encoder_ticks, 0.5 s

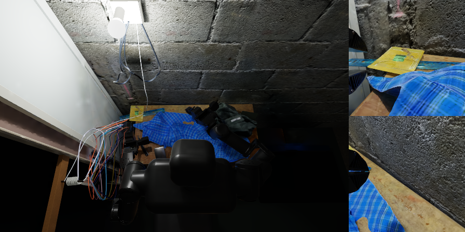R joints -26 -38 50 -117 -129 -15 -50, 478 -30 143, 56 48 -68, -52 -44 -73, 0. L joints 29 14 9 -111 -71 7 -11, 407 370 46, 90 15 -41, -40 -9 -91, 28. Camera -36 55 1306, 37 0 -93, -1 -100 -1
1757,1615,2622,716,580,1879,1483,0,2383,2209,2146,787,1239,2131,1918,28

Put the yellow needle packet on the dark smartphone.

1757,1615,2622,716,580,1879,1483,0,2376,2205,2150,798,1222,2127,1908,28
